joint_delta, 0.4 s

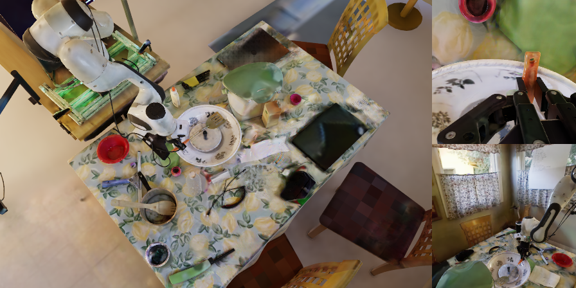R joints -45 37 33 -132 -36 162 -69, 515 -19 81, 6 15 -99, -100 6 -5, 16. Camera 1058 -374 1369, -29 33 -90, 75 66 0

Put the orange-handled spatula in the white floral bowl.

R500500499500499502500515
